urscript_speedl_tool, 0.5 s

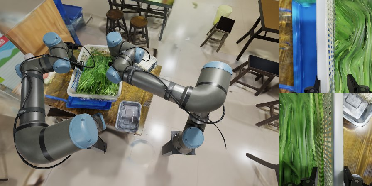R -119 767 574, 1 99 13, 100 0 -6, 44. L -416 767 591, 1 98 20, 100 0 -5, 44. Camera 1755, 1 88 47, 100 -1 0

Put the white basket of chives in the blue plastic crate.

speedl(in_tool([0.018, -0.039, 0.038, 0.00, 0.00, 0.00]), a=5) # right
rq_move(243) # right
speedl(in_tool([0.016, -0.039, 0.039, 0.00, 0.00, 0.00]), a=5) # left
rq_move(242) # left
